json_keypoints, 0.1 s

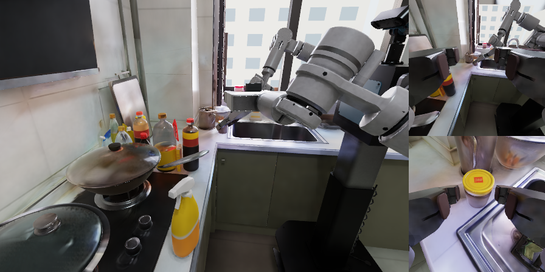R 617 -510 268, 54 -53 -66, -71 -70 -1, 101. L 559 135 620, 9 -99 -14, -100 -9 -1, 100. Camera 636 881 767, 8 -92 -38, -100 -9 0
{"right": {"points": [552.5, -445.9, 347.1, 659.8, -467.1, 269.0, 573.8, -552.1, 267.5]}, "left": {"points": [547.7, 253.8, 636.6, 498.9, 129.9, 620.0, 618.6, 141.0, 620.7]}}

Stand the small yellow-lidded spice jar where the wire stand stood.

{"right": {"points": [552.7, -447.7, 344.4, 644.9, -483.9, 266.0, 589.3, -539.0, 265.2]}, "left": {"points": [546.4, 250.8, 630.9, 496.3, 127.2, 613.9, 617.3, 137.8, 613.8]}}
